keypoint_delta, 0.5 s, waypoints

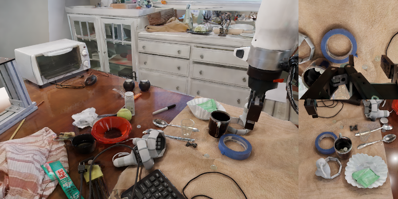R 288 336 450, 2 100 -1, -48 0 -88, 50. Camera 511, -1 50 87, 100 1 0

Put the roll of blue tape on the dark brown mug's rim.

R495644517490499500501499505
